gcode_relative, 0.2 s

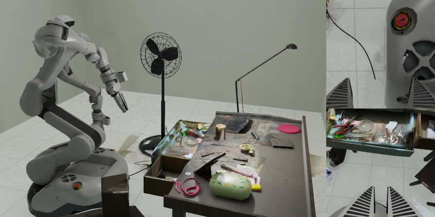R 419 -101 142, 42 4 -91, 8 -100 0, 25. L 21 290 -296, 0 0 -100, 0 -100 0, 119. Base. Camera 1157 -1720 791, -28 90 -34, 95 30 0

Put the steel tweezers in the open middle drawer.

T1 G91 G1 X0.0 Y0.0 Z0.0 A0.0 B0.0 C0.0 S24.0
T2 G91 G1 X0.0 Y0.0 Z0.0 A0.0 B0.0 C0.0 S119.0
M100 (base) 9.9 0.0 0.0
